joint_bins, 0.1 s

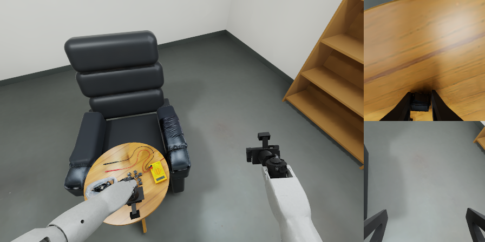R joints 7 -8 -1 97 1 -39 -1, 589 -299 284, 78 -11 -62, 0 -99 17, 89. L joints 20 38 -62 -63 -77 -34 38, 432 302 13, -1 1 -100, -27 96 1, 23. Torso joints -205. Base. Camera 160 60 1022, 63 0 -78, 0 -100 0

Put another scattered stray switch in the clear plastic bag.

128 128 128 128 128 128 128 253 128 128 128 128 128 128 128 9 128 128 128 128
